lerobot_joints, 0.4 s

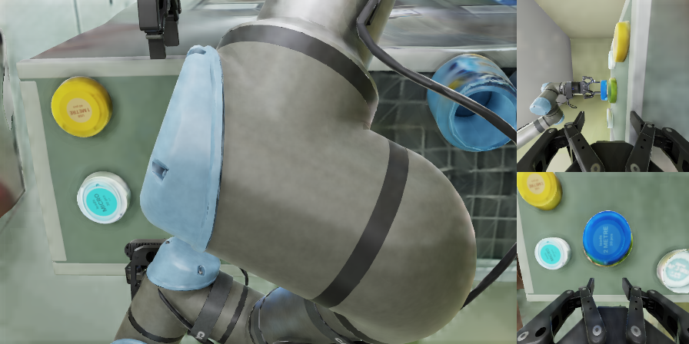R joints -254 -136 -86 -46 90 151, -712 -375 -52, 0 0 -100, 71 -71 0, 59. L joints 150 -177 -99 96 77 90, -495 -152 -84, -71 -71 0, 0 0 -100, 88. Camera -188 -180 852, -34 -20 -92, 67 -74 -9
{"right_j1.pos": -253.7, "right_j2.pos": -136.3, "right_j3.pos": -86.1, "right_j4.pos": -45.9, "right_j5.pos": 89.8, "right_j6.pos": 151.2, "right_grip.pos": 67, "left_j1.pos": 149.7, "left_j2.pos": -176.8, "left_j3.pos": -98.8, "left_j4.pos": 96.2, "left_j5.pos": 76.9, "left_j6.pos": 89.7, "left_grip.pos": 100}

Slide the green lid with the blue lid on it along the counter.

{"right_j1.pos": -253.8, "right_j2.pos": -138.6, "right_j3.pos": -86.7, "right_j4.pos": -43.0, "right_j5.pos": 89.8, "right_j6.pos": 151.2, "right_grip.pos": 68, "left_j1.pos": 149.7, "left_j2.pos": -176.8, "left_j3.pos": -98.8, "left_j4.pos": 96.2, "left_j5.pos": 76.9, "left_j6.pos": 89.7, "left_grip.pos": 100}
